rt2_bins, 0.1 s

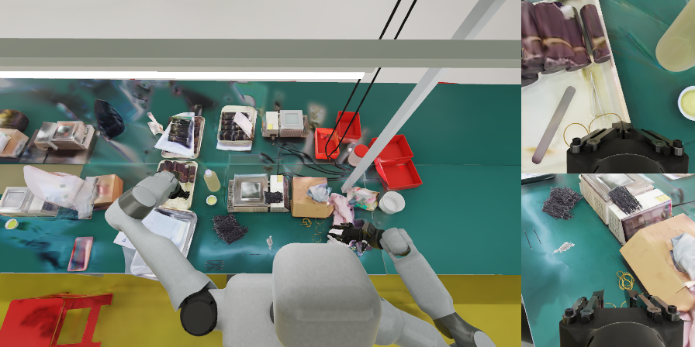R 308 -258 170, 29 58 -76, 89 -46 -1, 32. L 509 451 56, 17 -6 -98, -28 -96 1, 1. Camera 29 58 1330, 44 0 -90, 1 -100 0

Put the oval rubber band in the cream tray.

0 128 128 128 128 128 128 164 135 141 128 129 128 131 255
